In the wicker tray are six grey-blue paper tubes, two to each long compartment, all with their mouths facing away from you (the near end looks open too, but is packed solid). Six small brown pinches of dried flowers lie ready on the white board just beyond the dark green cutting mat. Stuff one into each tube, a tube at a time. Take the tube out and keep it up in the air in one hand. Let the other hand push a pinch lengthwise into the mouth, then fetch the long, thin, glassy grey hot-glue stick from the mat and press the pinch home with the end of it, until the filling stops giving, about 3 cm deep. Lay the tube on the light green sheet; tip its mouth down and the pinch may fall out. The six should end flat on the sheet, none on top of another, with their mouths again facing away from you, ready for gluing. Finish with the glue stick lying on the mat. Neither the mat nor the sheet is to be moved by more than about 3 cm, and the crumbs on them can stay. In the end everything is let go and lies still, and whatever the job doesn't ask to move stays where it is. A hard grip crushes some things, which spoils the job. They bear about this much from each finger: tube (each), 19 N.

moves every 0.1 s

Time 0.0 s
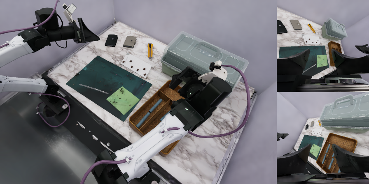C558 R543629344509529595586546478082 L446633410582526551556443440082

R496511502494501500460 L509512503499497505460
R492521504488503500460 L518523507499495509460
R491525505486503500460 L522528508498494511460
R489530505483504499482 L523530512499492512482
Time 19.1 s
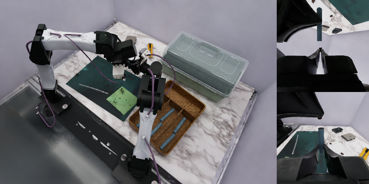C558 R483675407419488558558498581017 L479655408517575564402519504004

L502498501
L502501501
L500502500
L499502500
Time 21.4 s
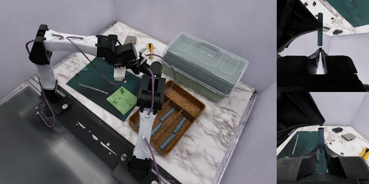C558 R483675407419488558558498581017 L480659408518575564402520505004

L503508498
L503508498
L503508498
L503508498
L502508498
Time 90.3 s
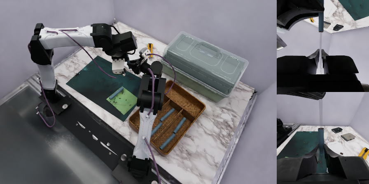C558 R484675407419488558559498581016 L480646408518575564402519504006

L503509499
L503511498
L503510499
L503510499
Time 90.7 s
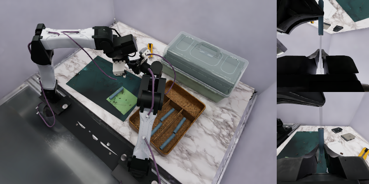C558 R484675407419488558559498581016 L480649408517575564402519504006

L503509499
L503509499
L503510499
L503509499
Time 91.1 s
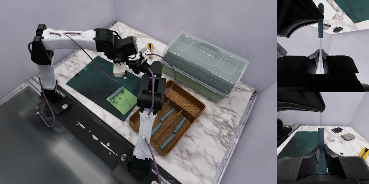C558 R484675407419488558559498581016 L481652408517575564402519504006

L503507499
L502504499
L502503499
L502503499
L502503499
L502503499
L502503499
L502503499
L502503499
L502503499
L502503499
L501503499
L501503499
L501503500
L501503500
L501503500
L501503500
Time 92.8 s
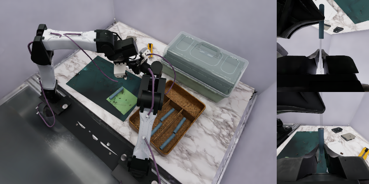C558 R484675407419488558559499581016 L481652408518575564402520504006

L501503500
L501503500
L501503500
L501503500
L501502500
L501502500
L501502500
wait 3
R500498499
R500498499
R500498499 L497494501
R500498499 L494488502
R500498499 L492482503
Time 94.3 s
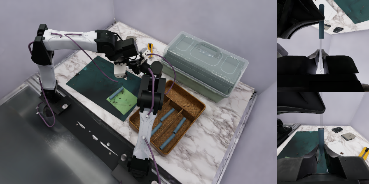C558 R484675407419488558559499581016 L481653408517575564402519504006

L491476504
L489471504
L488467505
R500503500 L483460507
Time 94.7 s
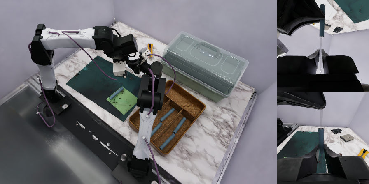C558 R484674407419487558559496581016 L481648407518576562402520504006

R500504500497500500500 L481454510
R498507495491506500500 L475460514498495497495
R496509491485511500500 L470470517494490493495
R495508487481516499500 L466485517489485490495
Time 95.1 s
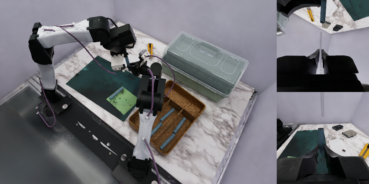C558 R483677404422493562562505578016 L478642410518578560403523500006

R494501490482519498500 L464491514487482487495
R496502492483521497500 L465494507486481483495
R499509491481522496500 L465498502486480481495
R500517490478522497500 L465505500486480481495
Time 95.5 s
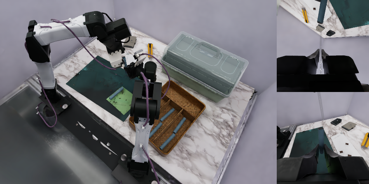C558 R480676400433505574574515565016 L471646412517585550407530480006

R501518489477522497500 L470509500486479480495
R501517489478522497500 L474511501486479479495
R501516487478522496500 L476511500486479478495
R501516486478522497500 L477511500486478477495
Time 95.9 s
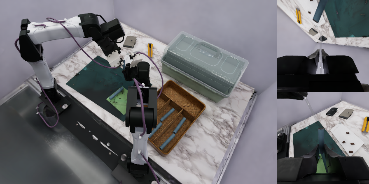C558 R478679396449523583585523547016 L463654412519590540417536458006

R501516484477523497500 L478509500486478477495
R502516484477523498500 L480509500487478477495
R502516482477523498500 L481510500487479477495
R502516482477523499500 L481512499487479477495
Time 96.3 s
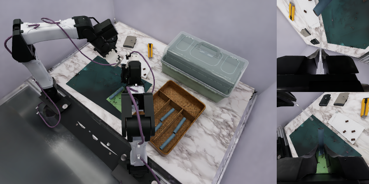C558 R476682391465541584593528525016 L456662412524592532433540437006

R502515482477523499500 L482512499486479477495
R502511483478523499500 L484511499486479477495
R502505486480524499500 L486511500486480477495
R501499489481524498500 L486512499487480477495
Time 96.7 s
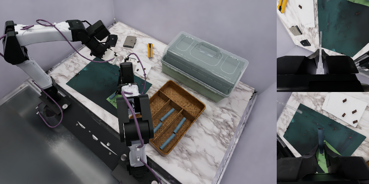C558 R475689383482561577596528500016 L450670411532592524454537420006

R501497489482524498500 L486512499487480477495
R501497488482524498500 L487512499487480477495
R501502485481524498500 L489511500487480477495
R501506483479524498500 L490511500487480477495
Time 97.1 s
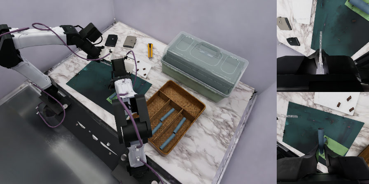C558 R473687380497573568594525478016 L443678411541589518476529407006

R501511482478524498500 L491512500487481477495
R501516480476524497500 L491512499487481477495
R501520477475524496500 L491511500487481477495
R501519475475524496500 L492511500487481477495
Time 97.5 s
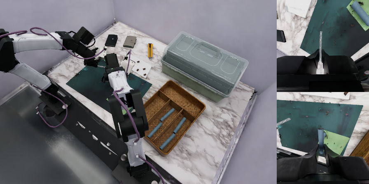C558 R471688376509585552588518456016 L437686410551585514499516401006

R501518476477523496500 L493510501488482477495
R503514480482518496500 L498503501493487481495
R505515483486514496500 L502501502496491484495
R505516486489511496500 L505499503499494486495
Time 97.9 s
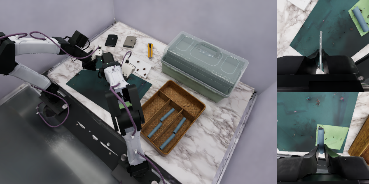C558 R470691371516592536580509441016 L435692409559580512514504401006

R504515491491509496500 L503501504499495488495
R502514495492508496500 L501503503499495490495
R501512497494507496500 L501501503500496491495
R501510497494506496500 L502501503500497492495
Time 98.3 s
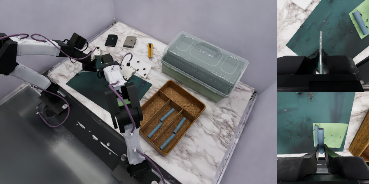C558 R470694368519594529577504436016 L434695410563577513519501402006

R502509497495505496500 L500502502500497493495
R502509498495505497500 L500503503500497494495
R502510498495505497500 L499504502500497494495
R502508499496504497500 L500502502500497495495
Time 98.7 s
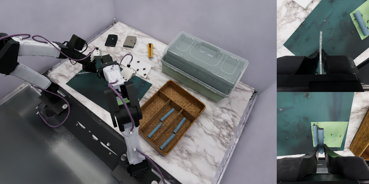C558 R470696368520595525574502433016 L434697410565575513521499402006

R502507500497503497500 L500498502501498495495
R502505500497502497500 L501496502501498496495
R502504500498501497500 L501496502501499496495
R502504500498501497500 L500496501501499497495
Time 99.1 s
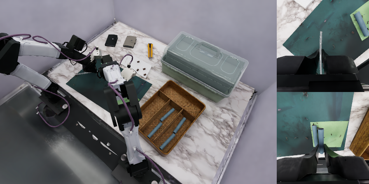C558 R470696367521595524574501432016 L434697410566574513522498402006

R502504500498501497500 L500496501501499497495
R502504500498501497500 L499497501
R502503500498501497500 L500496501
R502501499 L501495501
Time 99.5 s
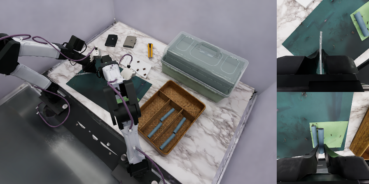C558 R470697368523595522573498432016 L434697410566573514523498403006

L501495501
L501497501
hold
hold
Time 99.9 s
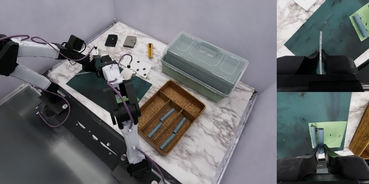C558 R471697367524595522573497432016 L434696410568572515523499403006

hold
R500505500 L499508500
R500511499 L499514500
R500515498501501501500 L499519500
R500515498 L499517500
R500517497 L500513501
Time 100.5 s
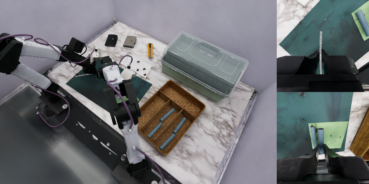C558 R471699367524594522573498431016 L434700409567573514523498403006

R500516498 L501510503
R500518499 L501511502
R500519497 L500512501
R499518499 L500510500
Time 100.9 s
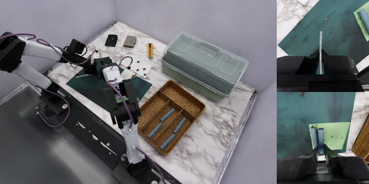C558 R470701368524594523572499431016 L434703410568572515523498403006

R498516501 L500508501
R498514501 L500507500
R498511501 L499506500
R498507502 L499506499
